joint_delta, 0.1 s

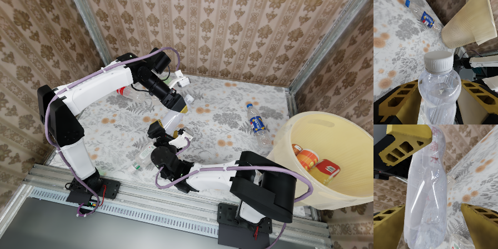R joints 74 94 39 44 59 62, 231 37 187, 95 28 -11, 9 -61 -79, 93. L joints -34 105 100 -61 45 5, 297 -9 237, -12 -75 -65, -67 -42 61, 53. Camera -92 -100 751, 53 10 -84, 19 -98 0

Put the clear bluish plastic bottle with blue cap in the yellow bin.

R493498516502479500497 L500500500500500500460
